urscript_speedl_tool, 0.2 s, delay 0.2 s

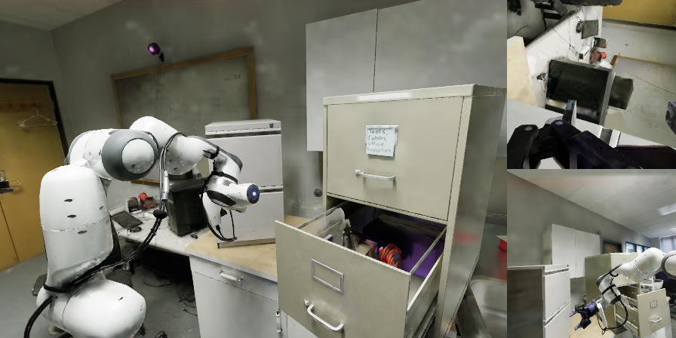R -231 394 1049, -63 33 71, -30 -94 17, 88. Camera 744, -1 23 97, 100 6 0

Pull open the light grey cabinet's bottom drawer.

speedl(in_tool([-0.114, -0.007, 0.113, -0.74, -0.60, 0.00]), a=5)
rq_move(0)
